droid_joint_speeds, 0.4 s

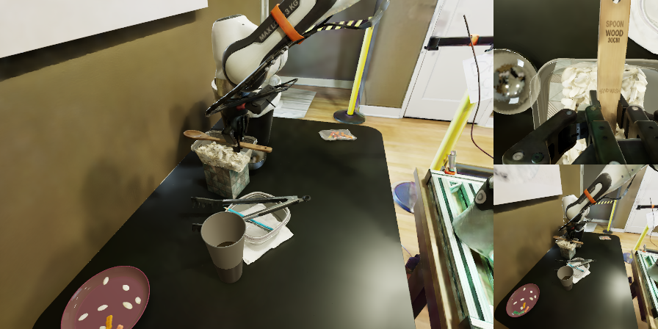R joints 3 29 -7 -104 3 133 -4, 652 -33 190, 0 0 -100, 4 100 0, 19. Camera 358 562 604, 33 -74 -59, -92 -38 -5

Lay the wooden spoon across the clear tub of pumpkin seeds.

[0.00, 0.01, 0.00, 0.01, 0.00, 0.01, 0.00, 0.49]
